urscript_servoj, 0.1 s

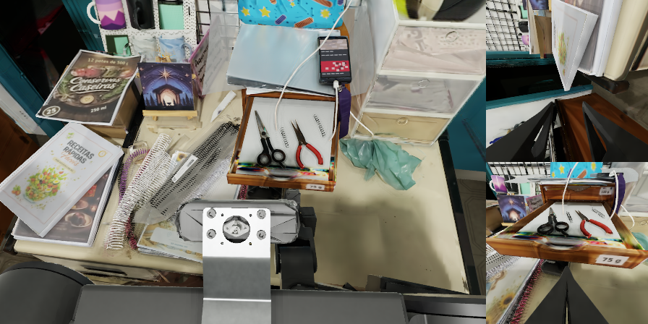R joints -12 23 79 -114 1 -78 36, 326 -76 150, 94 4 -33, 4 -100 0, 0. L joints -32 -49 22 57 -38 18 44, 236 657 91, 94 -7 -32, -32 2 -95, 46. Camera -4 -17 841, 52 5 -85, 3 -100 -4
servoj([-0.2093, 0.3994, 1.3824, -1.9939, 0.0150, -1.3559, 0.6336]) # right
rq_move(255) # right
servoj([-0.5539, -0.8542, 0.3764, 0.9928, -0.6560, 0.3088, 0.7597]) # left
rq_move(139) # left

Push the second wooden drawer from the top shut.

servoj([-0.2014, 0.3974, 1.2707, -1.9788, -0.0311, -1.2634, 0.5979]) # right
servoj([-0.4158, -0.8370, 0.3146, 0.8781, -0.6667, 0.3252, 0.7962]) # left
rq_move(140) # left
